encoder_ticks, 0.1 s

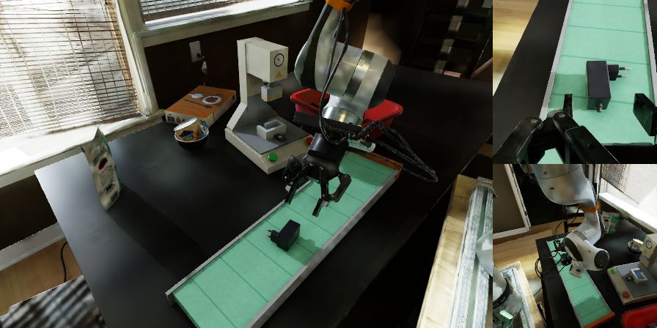R joints -20 20 10 -147 68 130 19, 373 97 102, -1 77 -64, 100 0 -1, 62. Camera 191 502 535, 51 -63 -59, -80 -60 -4
1824,2278,2166,374,2818,3523,2269,62

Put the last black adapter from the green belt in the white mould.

1833,2310,2184,383,2852,3549,2247,62
